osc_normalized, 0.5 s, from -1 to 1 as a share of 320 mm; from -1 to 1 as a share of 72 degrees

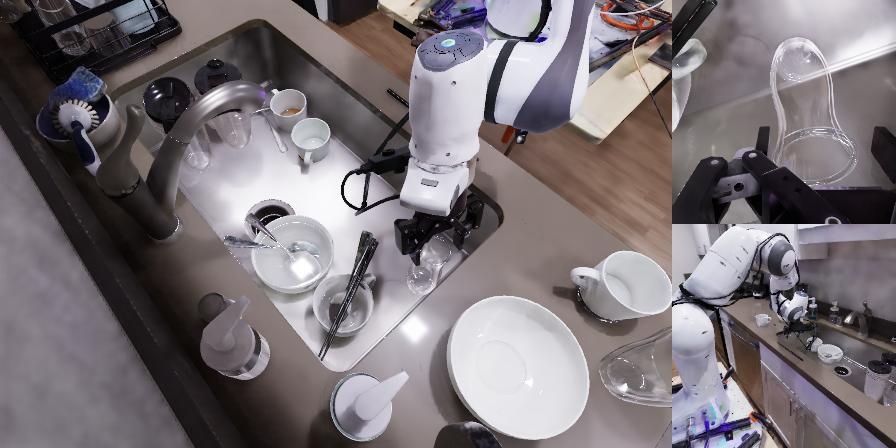R 611 276 -45, 9 33 -94, -92 38 4, 76. Camera 903 339 536, -31 -34 -89, -74 67 0

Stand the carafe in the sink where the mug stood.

[0.000, -0.001, 0.004, 0.001, -0.003, -0.002, 0.72]
